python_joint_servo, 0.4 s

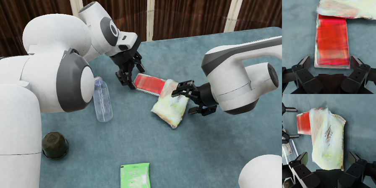R joints 105 -48 -114 -148 38 181 -74, 489 -200 47, 36 59 -73, -37 -62 -69, 85. L joints -12 58 -9 -73 -27 121 73, 646 -73 18, -26 -46 -85, -87 49 0, 85. Camera -99 39 887, 61 -10 -79, -16 -99 0
right.servo_j([1.831, -0.844, -1.984, -2.577, 0.661, 3.154, -1.289])
right.gripper.move(0.085)
left.servo_j([-0.205, 1.015, -0.162, -1.268, -0.467, 2.103, 1.270])
left.gripper.move(0.085)

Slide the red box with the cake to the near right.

right.servo_j([1.843, -0.868, -1.990, -2.566, 0.662, 3.168, -1.294])
left.servo_j([-0.209, 0.995, -0.159, -1.296, -0.465, 2.116, 1.269])
